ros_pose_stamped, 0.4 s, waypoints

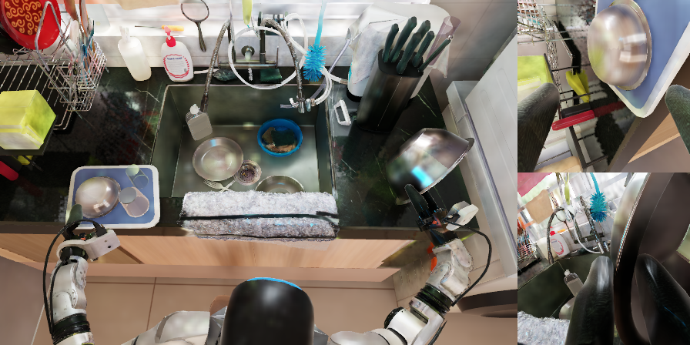R 376 -296 162, 86 47 17, 50 -80 -34, 14. L 209 485 88, 82 35 -45, -42 -17 -89, 78. Camera -5 -6 862, 47 10 -88, 15 -99 -3
right_pose: {position: {x: 0.3762, y: -0.2964, z: 0.1617}, orientation: {x: -0.642, y: -0.049, z: -0.697, w: 0.316}}
right_gripper: {position: 0.0137}
left_pose: {position: {x: 0.2088, y: 0.4854, z: 0.0879}, orientation: {x: -0.709, y: 0.473, z: -0.287, w: 0.437}}
left_gripper: {position: 0.0777}

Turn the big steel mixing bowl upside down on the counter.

right_pose: {position: {x: 0.3654, y: -0.3064, z: 0.1688}, orientation: {x: -0.558, y: 0.061, z: -0.708, w: 0.429}}
right_gripper: {position: 0.0000}
left_gripper: {position: 0.0780}
